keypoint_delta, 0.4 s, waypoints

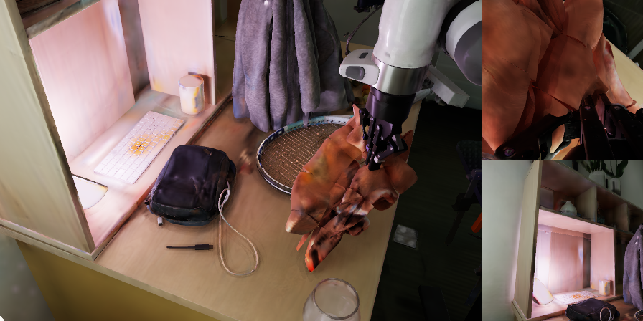R 247 542 638, -2 100 -1, 26 -1 -97, 9. Camera 761, 0 65 76, 100 0 0

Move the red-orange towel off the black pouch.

R480565484496499494491500512
